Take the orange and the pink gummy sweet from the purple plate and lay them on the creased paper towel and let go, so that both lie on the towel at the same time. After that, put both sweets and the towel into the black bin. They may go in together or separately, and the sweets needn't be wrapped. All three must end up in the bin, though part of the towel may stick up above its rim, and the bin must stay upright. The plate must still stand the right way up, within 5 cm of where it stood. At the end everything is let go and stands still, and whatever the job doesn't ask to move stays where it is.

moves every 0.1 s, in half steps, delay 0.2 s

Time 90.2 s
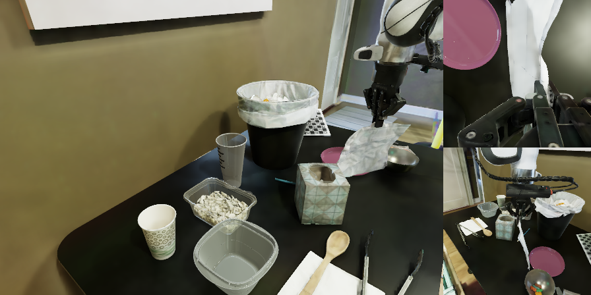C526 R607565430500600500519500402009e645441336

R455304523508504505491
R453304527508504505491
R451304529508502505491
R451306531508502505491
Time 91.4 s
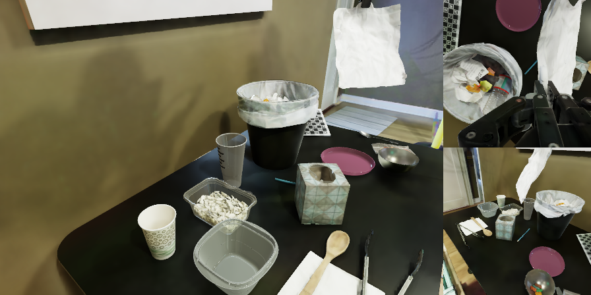C526 R586499452495599511518512402009e642442337

R346512643502502504491
R349498637
R354498628504502504492
R360504624504502504492
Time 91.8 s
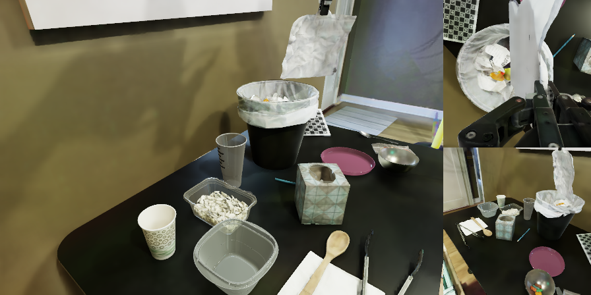C526 R565504473495599512518512402009e624452359

R383550596
R402590576500502504492
R434624533496502502492e459558542
R462642500494502501492
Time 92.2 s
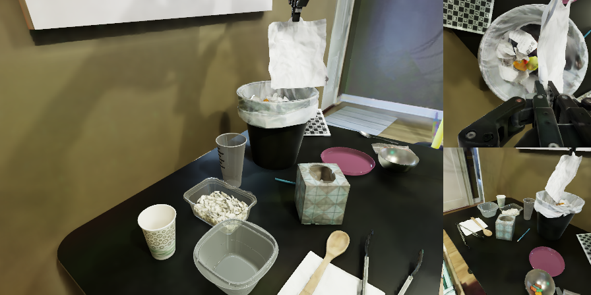C526 R553515487496599511518511402009e613464373

R471640489494502501492
R474632483494502503492
R467622491494500503492
R462616502496500504492
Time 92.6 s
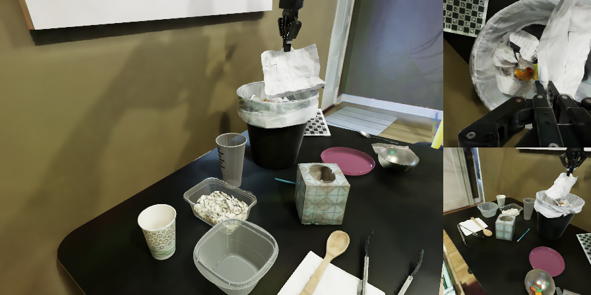C526 R553536488499600507518507402009e610471378

R458614514496500502492
R455614525496500502492
R454612531496500502492
R450608539496500504492
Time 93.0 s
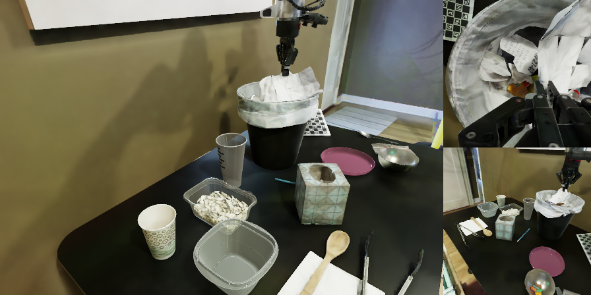C526 R552558489502600501517501402009e607479383

R450598537
R451590531498498504492
R454560515502498504492
R455534503503498506492
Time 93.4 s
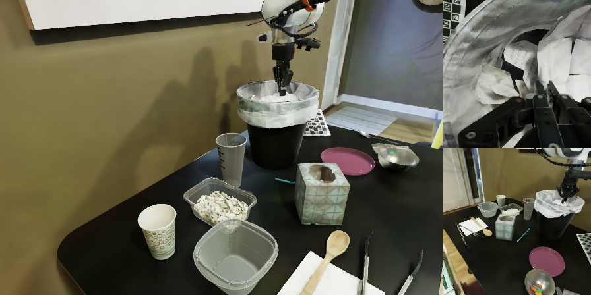C526 R552573493503600498517498401009e605489388

R456504495503498506492
R458482496505498509492
R458476494505498509492
R460476494503498506492
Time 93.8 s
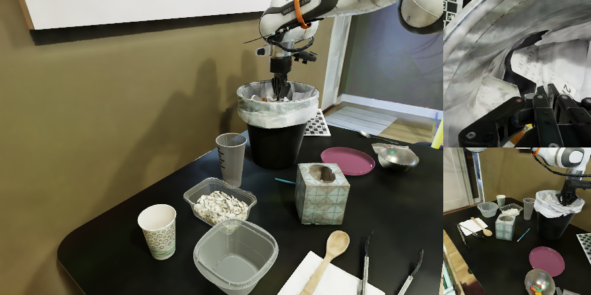C526 R551580495504600498517498401009e604495390

R463478490503498506492
R463478490503498506492
R463478490503498506492
R463478490503498506492
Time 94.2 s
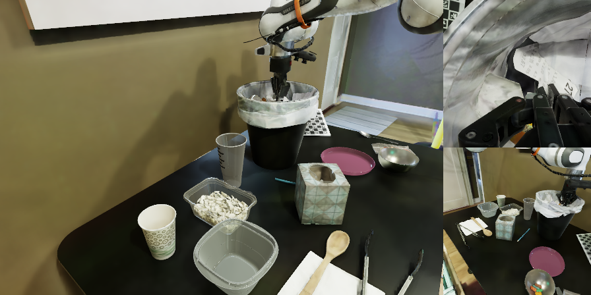C526 R551580495503600499517498401009e604495390

R469480491
R479486492
R491494493
R502502496
